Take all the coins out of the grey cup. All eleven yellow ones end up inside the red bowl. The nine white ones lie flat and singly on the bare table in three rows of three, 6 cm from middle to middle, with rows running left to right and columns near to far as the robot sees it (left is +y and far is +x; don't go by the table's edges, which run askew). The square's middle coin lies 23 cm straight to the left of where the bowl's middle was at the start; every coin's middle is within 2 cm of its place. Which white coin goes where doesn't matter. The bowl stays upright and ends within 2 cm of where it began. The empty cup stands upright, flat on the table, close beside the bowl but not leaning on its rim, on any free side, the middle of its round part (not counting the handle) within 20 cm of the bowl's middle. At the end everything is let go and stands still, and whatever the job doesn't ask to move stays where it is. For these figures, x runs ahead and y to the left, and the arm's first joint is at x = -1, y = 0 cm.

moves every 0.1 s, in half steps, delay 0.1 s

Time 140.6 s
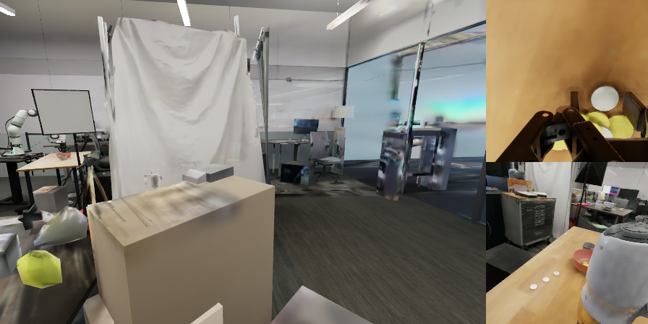C512 R000649999499600499569501572046e000494999

R497508506
R497506506
R497504506
R497502506
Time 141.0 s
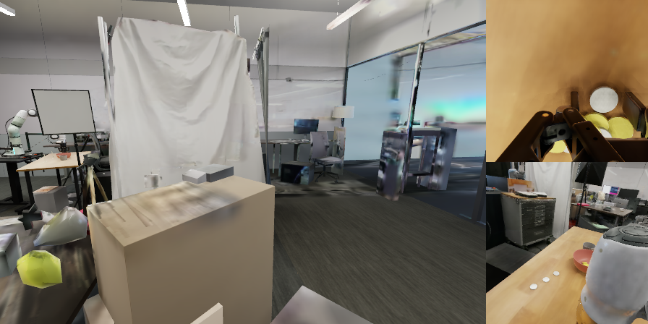C512 R000649999500600500569500572046e000495999

R496502504
R496502504
R496502504
R496502504
R496502501
R496502501
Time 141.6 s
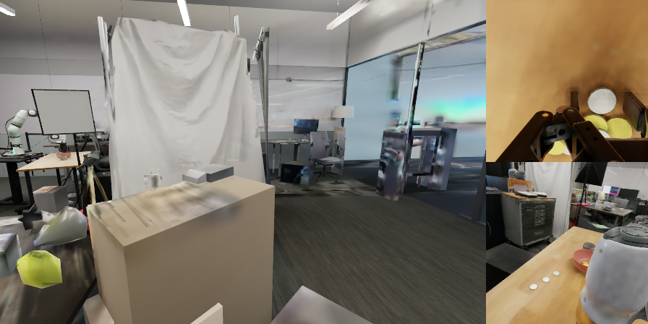C512 R000649999500600500571500571046e000495999

R497502500
R497502500
R497502500
R497502500
R497502500
R497502500
R497502500
R497496500
R497492500
R497492500499500501460
R496492498499500501460
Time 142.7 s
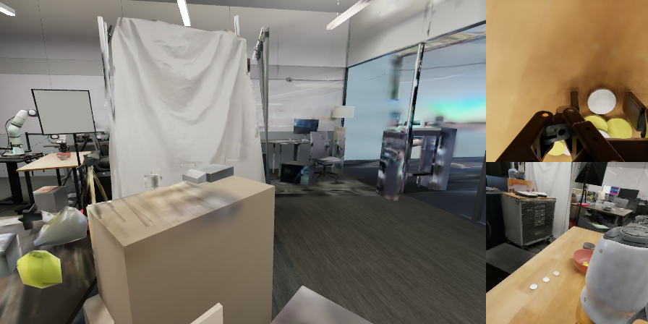C512 R000649999500600500571500570045e000495999

R500500500500500500460
R500500500500500500466
R500486497500500500474
R500486497500500500474
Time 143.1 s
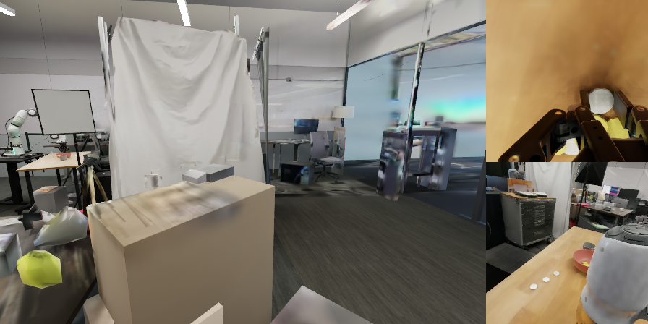C512 R000649999500600501571500570027e000494999

R500484497500500500474
R500484497
R500460497
R502436496500498500490
R523412492500474500490
R539396485499450501490
R557398476496428501490
